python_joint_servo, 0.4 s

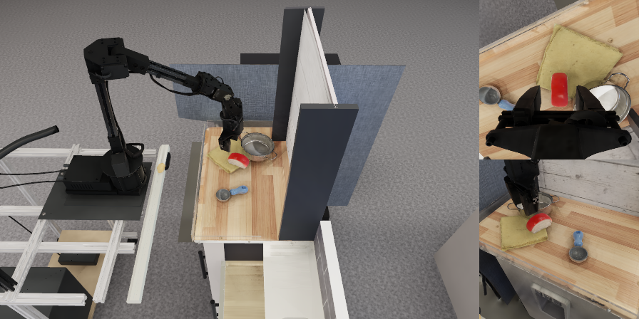R joints 18 4 30 -2 54 41, 267 85 89, 1 1 -100, 39 92 1, 42. Camera 308 -563 747, -1 66 -75, 100 2 0
arm.servo_j([0.319, 0.067, 0.516, -0.026, 0.939, 0.719])
arm.gripper.move(0.042)

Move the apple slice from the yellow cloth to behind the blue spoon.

arm.servo_j([0.311, 0.144, 0.558, -0.029, 0.812, 0.719])
